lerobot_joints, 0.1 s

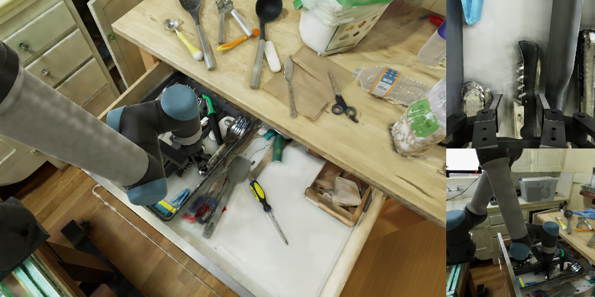R joints -215 -55 128 -163 -90 140, 452 -152 -164, 0 -1 -100, -9 100 -1, 34. Camera 232 -451 612, 35 29 -89, 64 -76 1
{"j1.pos": -214.8, "j2.pos": -55.4, "j3.pos": 128.1, "j4.pos": -162.7, "j5.pos": -90.3, "j6.pos": 140.3, "grip.pos": 40}

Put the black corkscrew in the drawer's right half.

{"j1.pos": -214.8, "j2.pos": -55.4, "j3.pos": 128.1, "j4.pos": -162.7, "j5.pos": -90.3, "j6.pos": 140.3, "grip.pos": 0}
